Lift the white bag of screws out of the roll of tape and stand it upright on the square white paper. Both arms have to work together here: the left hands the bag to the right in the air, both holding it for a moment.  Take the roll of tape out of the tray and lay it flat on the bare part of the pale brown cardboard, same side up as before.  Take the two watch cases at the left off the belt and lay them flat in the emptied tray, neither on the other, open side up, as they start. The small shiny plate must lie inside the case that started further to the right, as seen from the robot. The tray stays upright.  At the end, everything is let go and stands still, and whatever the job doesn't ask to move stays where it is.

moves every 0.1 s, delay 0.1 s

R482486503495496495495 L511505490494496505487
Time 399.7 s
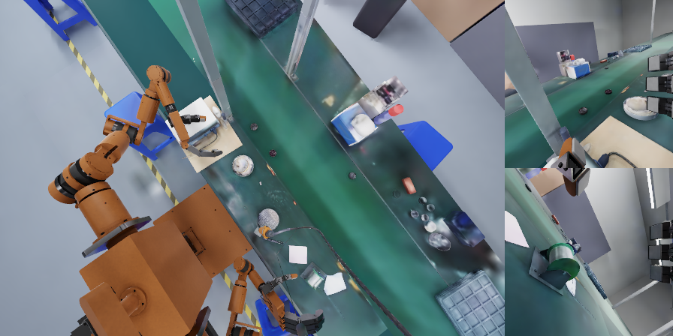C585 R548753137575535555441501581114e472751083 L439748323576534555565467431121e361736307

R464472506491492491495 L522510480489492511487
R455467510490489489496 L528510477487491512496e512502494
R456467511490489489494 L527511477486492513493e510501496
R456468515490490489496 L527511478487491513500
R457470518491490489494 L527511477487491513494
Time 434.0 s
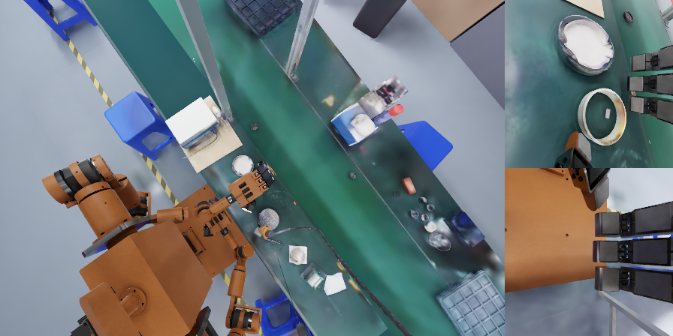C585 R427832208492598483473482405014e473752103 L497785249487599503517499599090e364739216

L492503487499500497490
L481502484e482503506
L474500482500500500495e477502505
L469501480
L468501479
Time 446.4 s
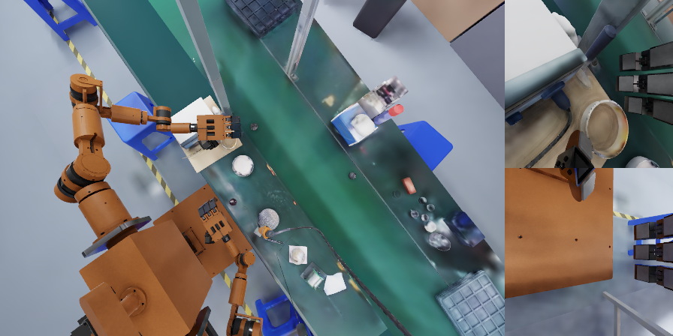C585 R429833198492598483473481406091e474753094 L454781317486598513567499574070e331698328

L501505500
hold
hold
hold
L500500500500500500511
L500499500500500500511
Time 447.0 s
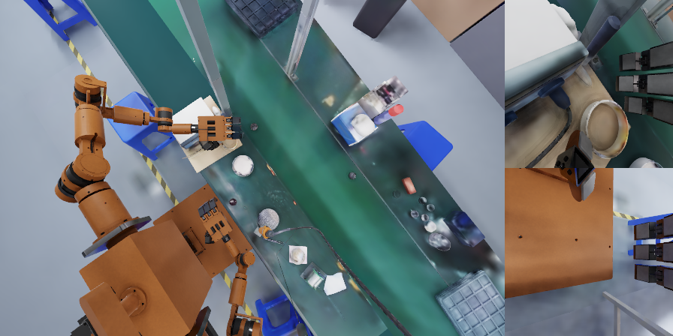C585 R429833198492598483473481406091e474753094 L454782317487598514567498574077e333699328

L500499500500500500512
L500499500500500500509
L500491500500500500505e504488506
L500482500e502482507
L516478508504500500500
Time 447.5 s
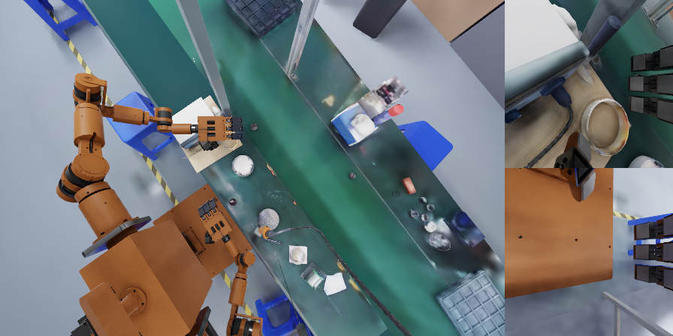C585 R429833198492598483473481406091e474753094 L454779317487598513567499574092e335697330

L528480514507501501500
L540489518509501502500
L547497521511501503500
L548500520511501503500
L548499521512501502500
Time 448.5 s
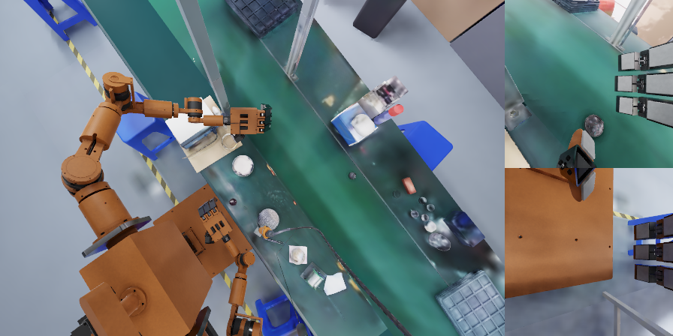C585 R429833198492598483473481406091e474753094 L491778336481588544570480569062e363701332

L502503500
hold
hold
hold
hold
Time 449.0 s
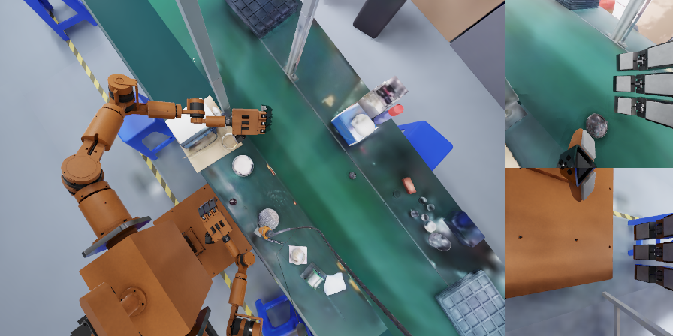C585 R429833198492598483473481406091e474753094 L492780335480588544570481569062e366702331

hold
L501508501
L503516501
L503515501
L501513499
L500509499e509496500
L500507499e510494502
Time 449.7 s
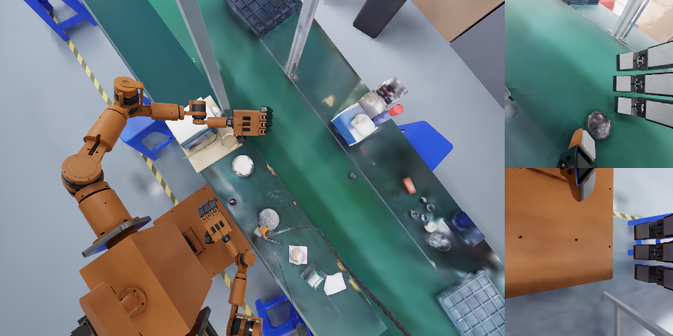C585 R429833198492598483473481406091e474753094 L493786336481587545570480568062e369704330

L500503500
hold
hold
hold
L498501501500500501492
L495501502500500502492
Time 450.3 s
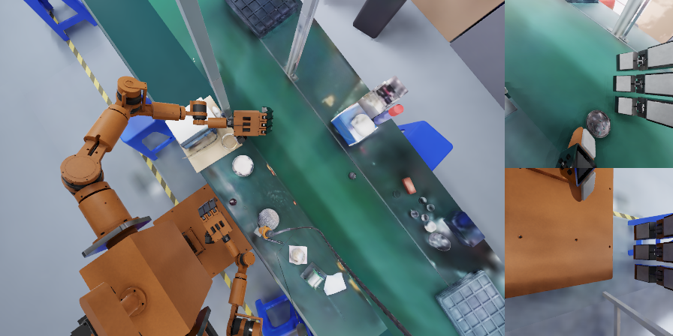C585 R429833198492598483473481406091e474753094 L493786335481588544570481569052e371702331

L496502502500500502494
L498502501500500503490
L500501500501500502492
L500501501501500501488e504496501
Le504496501
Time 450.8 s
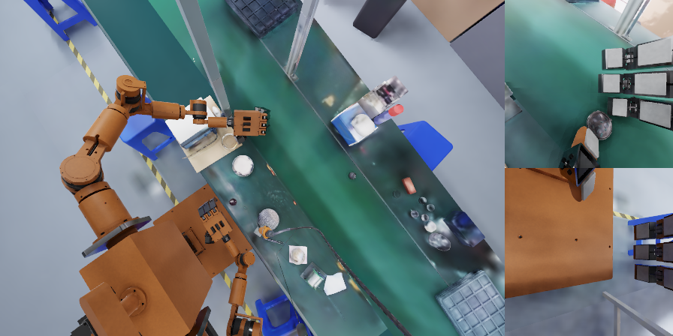C585 R429833198492598483473481406091e474753094 L492787336478587544571483569035e371701331

hold
hold
hold
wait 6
L500488500
L500475500
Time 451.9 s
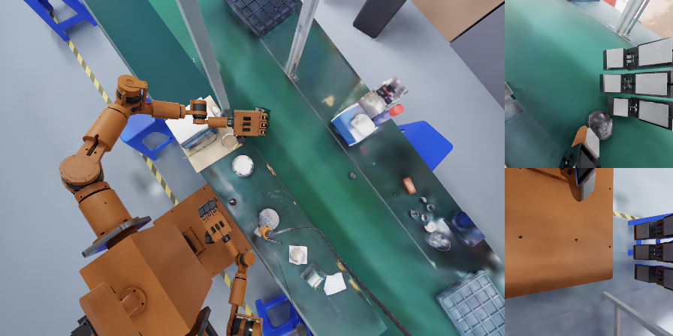C585 R429833198492598483473481406091e474753094 L491786336477587545571483568034e370701331

L497469488500499500500
L495468476500497499500
L493483460497496500500
L492500468496497501500
L491505464496497501500
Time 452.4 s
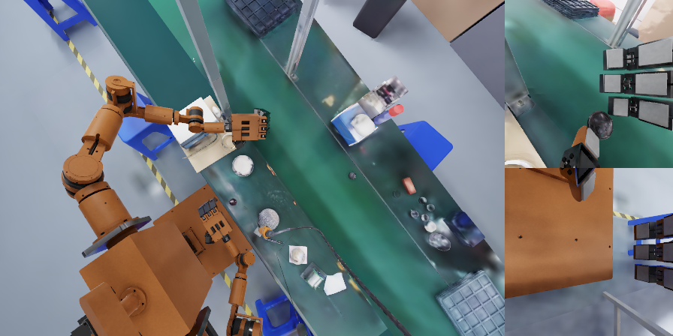C585 R429833198492598483473481406091e474753094 L490774324476587544568483571034e362706329

L494502472
L492503457495497500500
L490502448498496500500
L489503440497495500500
L489503440498495501500
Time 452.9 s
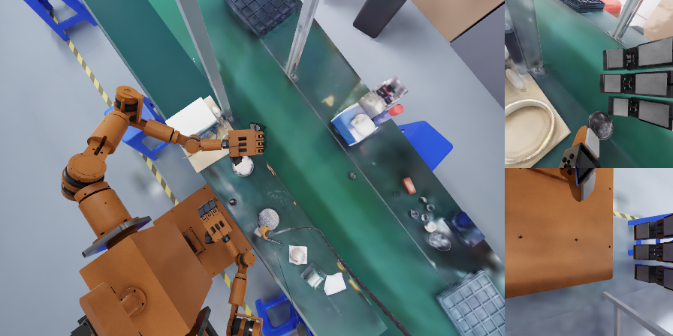C585 R429833198492598483473481406091e474753094 L486775304474586543564482575034e363717322

L490501440498495500500e514533471
L491500440498495500500e512537464
L491508449498496500500
L493513458499497500500
L496508477
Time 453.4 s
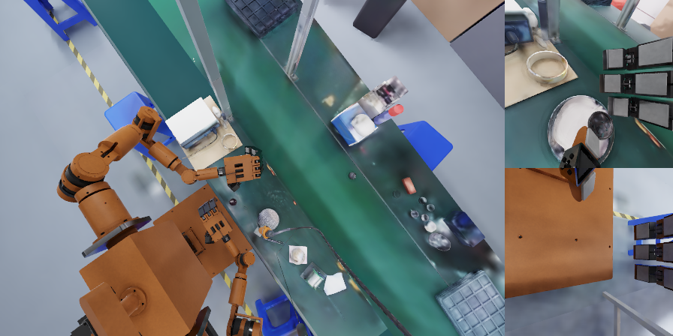C585 R429833198492598483473481406091e474753094 L482777277470587540558483580034e369730310

L499503492
hold
hold
hold
L500502501
L500505503
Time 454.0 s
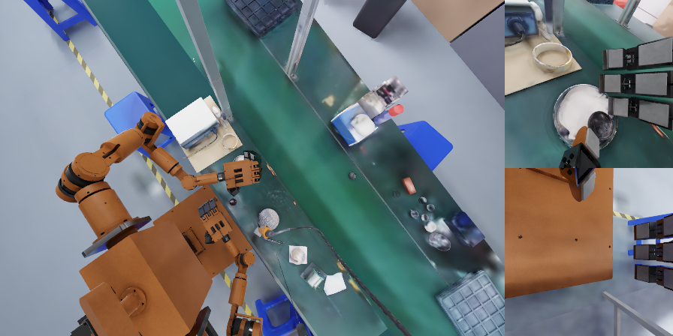C585 R429833198492598483473481406091e474753094 L481778274470587540558483580034e369732306

L500507503
L500507501
L500504500
hold
hold
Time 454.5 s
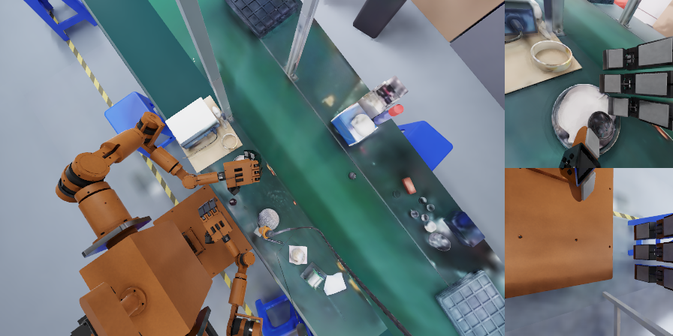C585 R429833198492598483473481406091e474753094 L481781275470586540558483580034e369733306

hold
L500500500499500500511
L501499500500499500511
L500499500500499500511
L500499500500500500509
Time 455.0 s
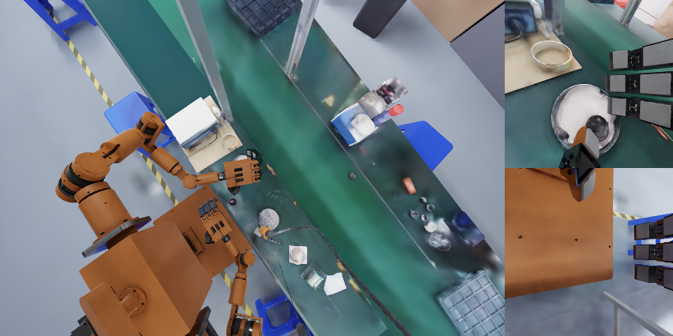C585 R429833198492598483473481406091e474753094 L481780276470586540557483580052e369733306

L500488500
L500477500
L494477485
L488482469499501499500
L483492454
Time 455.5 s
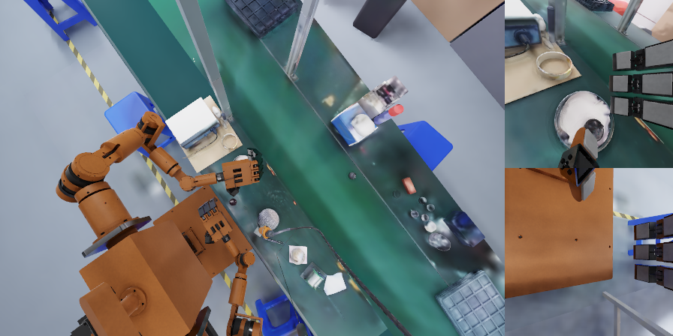C585 R429833198492598483473481406091e474753094 L479772270470587540558483580053e370734303

L480499450e493524463
L478503447500501499500e489525458
L478503447
L479503448500501499507
L479503448499502499507
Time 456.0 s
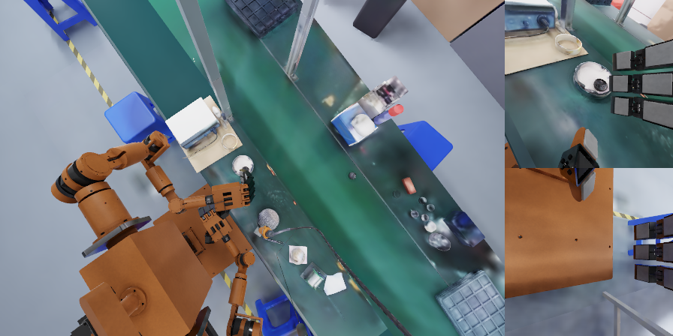C585 R429833198492598483473481406091e474753094 L469773243473587541559482579059e367743286

L484511461e485511467
L489520474e485508475
L494514489
L498504497
hold
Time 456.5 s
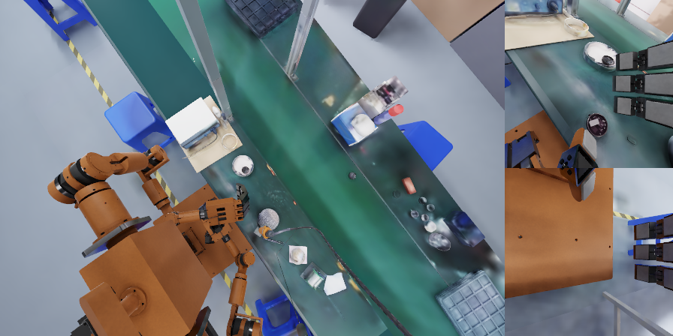C585 R429833198492598483473481406091e474753094 L464779231473587541560482578060e363747275

hold
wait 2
L502507501
L503515502501500499500
L501515502
L500511502
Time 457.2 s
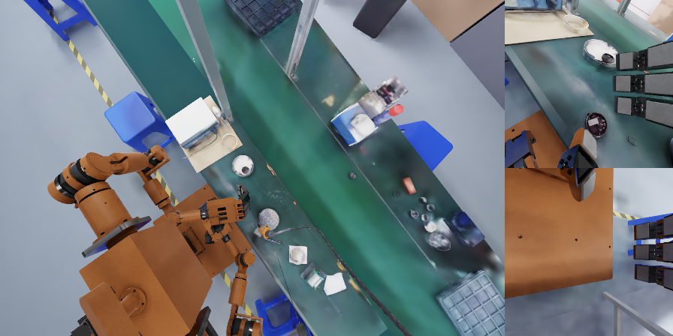C585 R429833198492598483473481406091e474753094 L465783231474587541560481578060e364747276

L500509501
L500507500
L500503500
hold
hold
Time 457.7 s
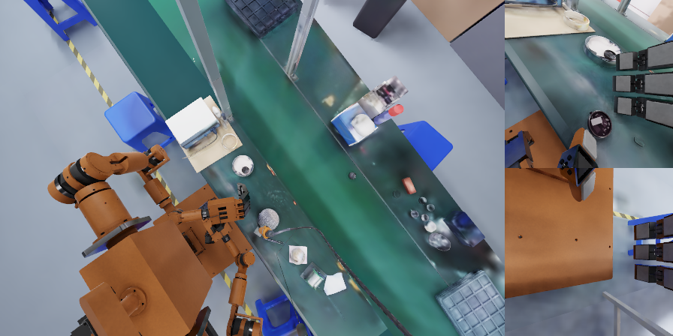C585 R429833198492598483473481406091e474753094 L465785231474587541560481578060e363747276

hold
L500502499
L500504499
L500502500
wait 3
L498502500499500501494
L496502500499500502494
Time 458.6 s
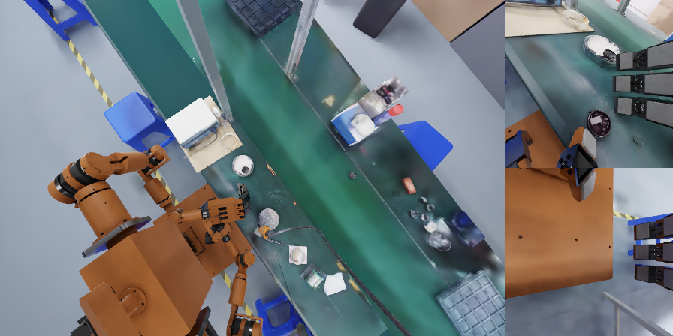C585 R429833198492598483473481406091e474753094 L465786231475588541560481578052e364747276

L497503500500500502494
L499503500500500503491
L499502500500500502492
L499501500499500501487
hold
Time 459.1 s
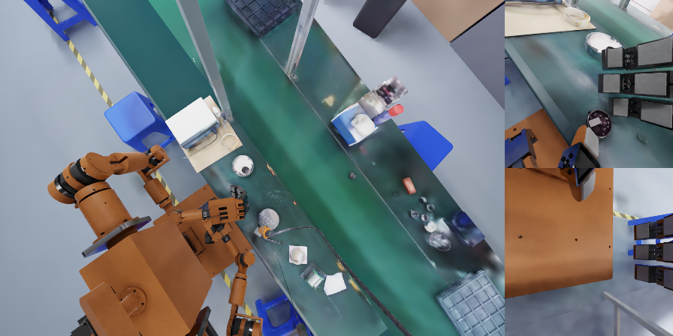C585 R429833198492598483473481406091e474753094 L464787231472587540561484578034e363747276

hold
hold
hold
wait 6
L500490500
L500480500
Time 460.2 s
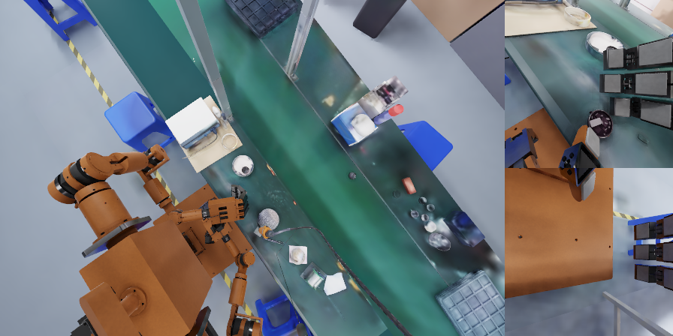C585 R429833198492598483473481406091e474753094 L464786231471587541561484578034e363747277

L502471508
L504468516
L507480532500499500500e494495518
L509493545e490492529
L510499552500498500500
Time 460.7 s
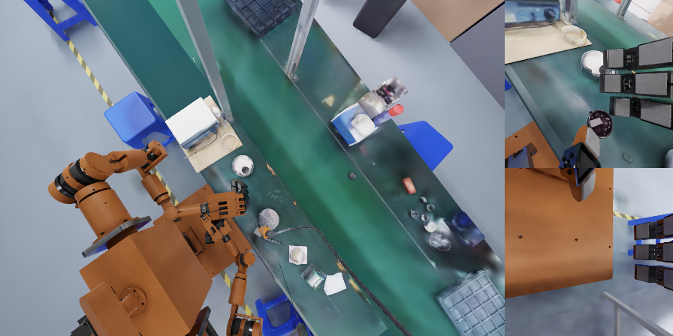C585 R429833198492598483473481406091e474753094 L466775244471587540560484578034e362745283

L511499552
L511499552
L510499552500499500500
L511499551
L511499552501499500500
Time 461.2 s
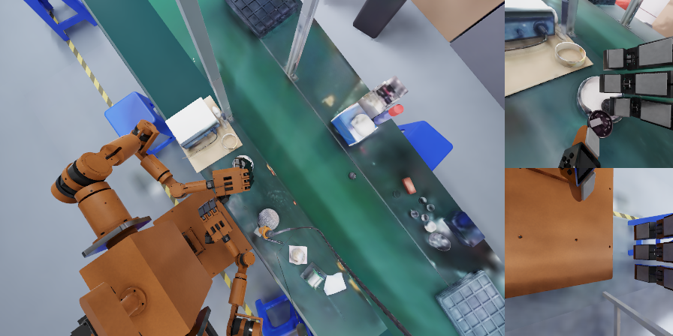C585 R429833198492598483473481406091e474753094 L471775270470587539559484580034e358737301

L509505544e491487519
L507511535500499500500e491492510
L503508517
L500502505
hold
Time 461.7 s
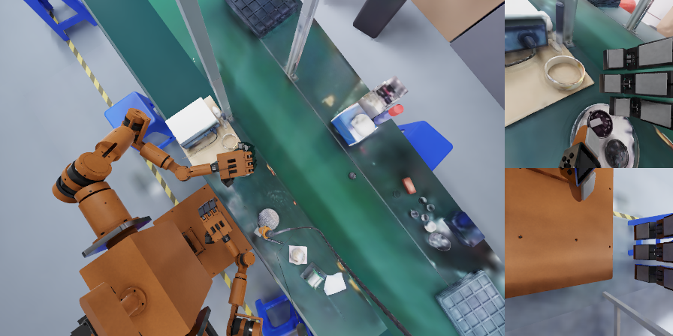C585 R429833198492598483473481406091e474753094 L474778285469587539557484580034e355732308

hold
hold
L501507497
L501514495
L500514497
L499512499
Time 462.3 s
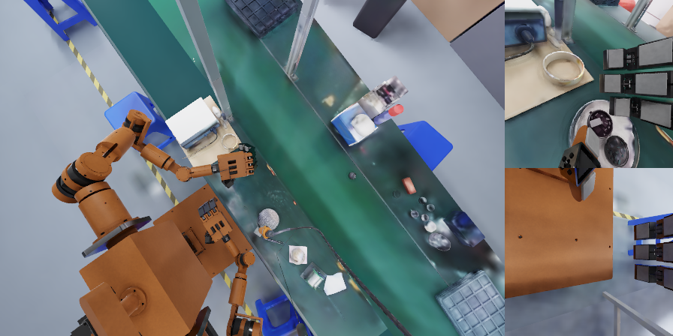C585 R429833198492598483473481406091e474753094 L474781283470587539557484580034e355733307

L500507500
hold
hold
hold
hold
L500499500500500500510
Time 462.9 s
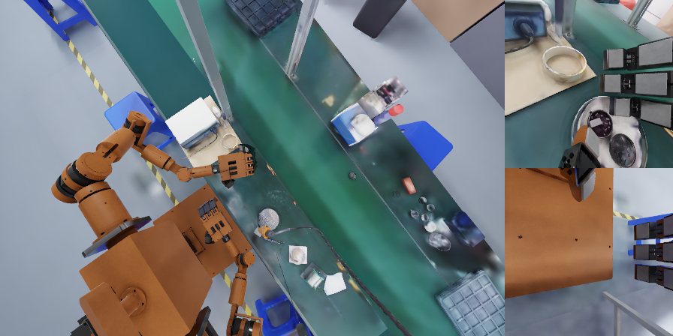C585 R429833198492598483473481406091e474753094 L474783283470587539557484580034e355733306

L500499500500500500510
L500499500500500500511
L500499500500500500510
L500490500
L500482500
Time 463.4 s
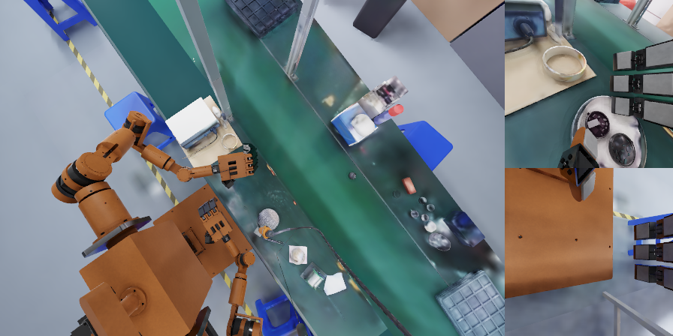C585 R429833198492598483473481406091e474753094 L474782283470587539558484580052e355733306

L502473497500500499510
L503467495500500499509
L506469491500500497523
L508474489501499496521
L508475488502500496527
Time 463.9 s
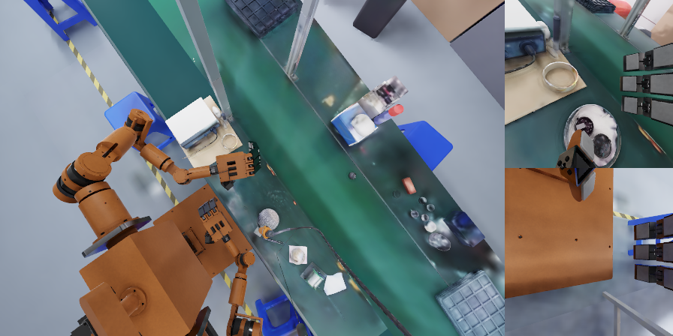C585 R429833198492598483473481406091e474753094 L476767281473587541556480580084e359732307

L508475487501500496519
L505485493500500497506
L502496498
hold
hold
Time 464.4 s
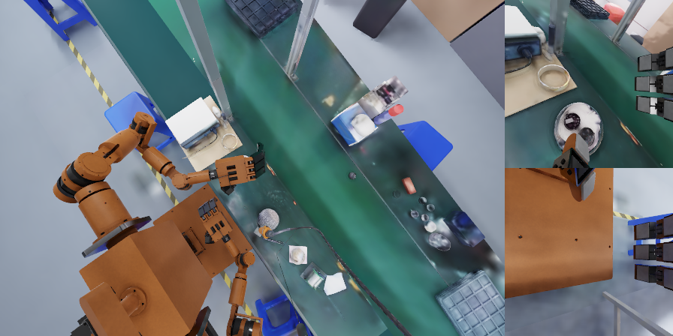C585 R429833198492598483473481406091e474753094 L479761277477588541556478580103e362734305

hold
hold
hold
hold
hold
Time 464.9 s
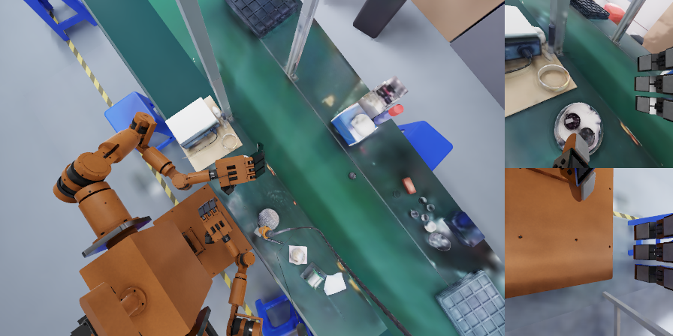C585 R429833198492598483473481406091e474753094 L479761277477588541556478580103e362734305

hold
hold
hold
hold
hold
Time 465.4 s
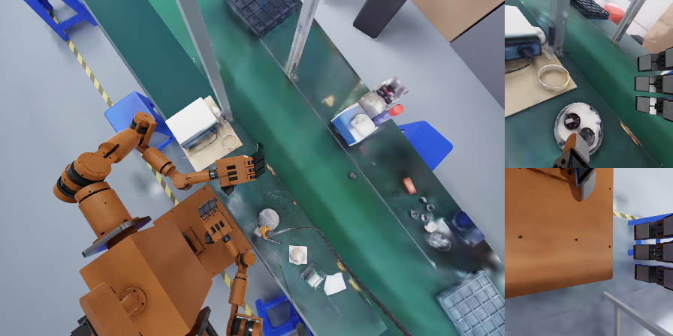C585 R429833198492598483473481406091e474753094 L479761277477588541556478580103e362734305

hold
hold
hold
hold
hold
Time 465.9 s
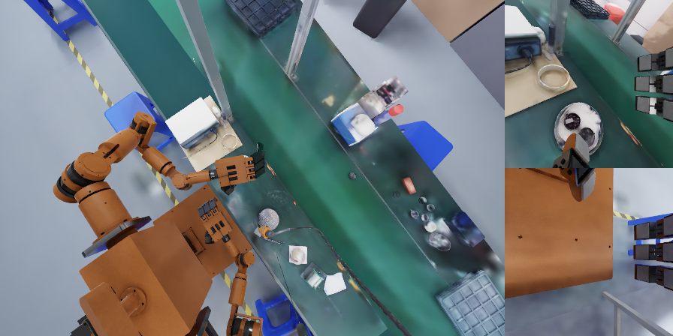C585 R429833198492598483473481406091e474753094 L479761277477588541556478580103e362734305

done
